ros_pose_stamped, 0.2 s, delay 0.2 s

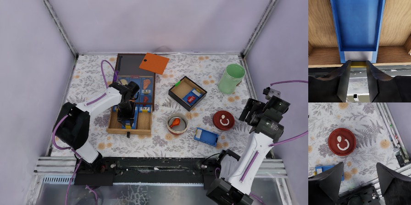R 175 -409 216, 63 -29 -72, -42 -91 0, 64. L 200 155 85, -3 -3 -100, -3 -100 3, 30. Camera -174 -3 966, 49 3 -87, 1 -100 -2
right_pose: {position: {x: 0.1753, y: -0.4095, z: 0.2159}, orientation: {x: 0.904, y: -0.200, z: 0.369, w: 0.081}}
right_gripper: {position: 0.0637}
left_pose: {position: {x: 0.1999, y: 0.1547, z: 0.0852}, orientation: {x: 1.000, y: -0.017, z: -0.014, w: 0.017}}
left_gripper: {position: 0.0297}

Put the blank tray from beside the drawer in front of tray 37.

right_pose: {position: {x: 0.1755, y: -0.4094, z: 0.2160}, orientation: {x: 0.904, y: -0.200, z: 0.369, w: 0.081}}
right_gripper: {position: 0.0642}
left_pose: {position: {x: 0.1976, y: 0.1567, z: 0.0746}, orientation: {x: 1.000, y: -0.009, z: -0.015, w: 0.006}}
left_gripper: {position: 0.0243}
